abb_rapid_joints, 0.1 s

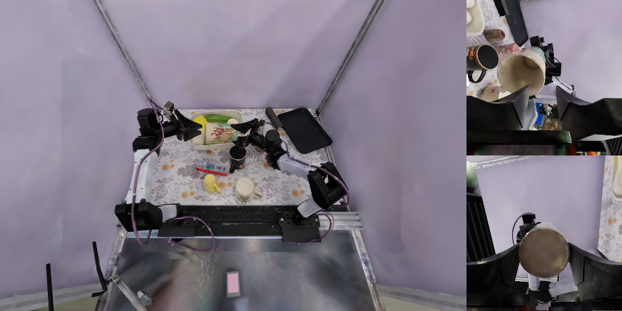R joints 33 89 49 44 -22 100, 333 24 310, 57 81 8, -7 15 -99, 79. L joints 5 70 72 -24 62 -58, 296 167 379, 51 -84 -18, -9 -26 96, 47. Camera -181 11 972, 51 1 -86, 1 -100 -1
T_ROB_R: MoveAbsJ [32.5,89.3,49.2,44.2,-22.2,100.2], vmax, fine, tool0;
T_ROB_R: g_MoveTo 79.2;
T_ROB_L: MoveAbsJ [4.5,70.2,71.8,-24.2,61.9,-58.3], vmax, fine, tool0;
T_ROB_L: g_MoveTo 46.7;

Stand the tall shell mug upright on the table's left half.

T_ROB_R: MoveAbsJ [32.5,89.3,49.2,44.1,-22.2,100.2], vmax, fine, tool0;
T_ROB_R: g_MoveTo 37.3;
T_ROB_L: g_MoveTo 46.4;
